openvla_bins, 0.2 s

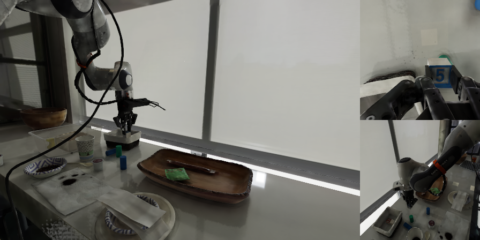R -281 61 928, -2 97 25, -58 19 -79, 29. Camera 407, 3 -98 -21

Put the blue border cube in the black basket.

126 115 146 129 118 125 0
